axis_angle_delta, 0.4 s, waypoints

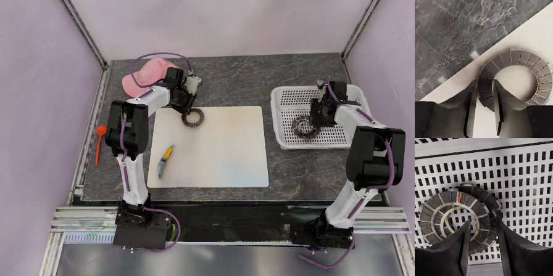R 420 -310 39, 50 0 -87, 0 -100 0, 34. L 452 214 26, 42 -26 -87, -52 -85 1, 20. Camera -133 5 945, 44 10 -89, 11 -99 -6

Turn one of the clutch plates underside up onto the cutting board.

right position: -0.1 0.0 -0.3; rotation: 0.32 0.49 0.81 0.3; gripper: 3.4
left position: 0.2 0.0 0.0; rotation: -0.15 -0.99 0.01 0.4; gripper: 0.0
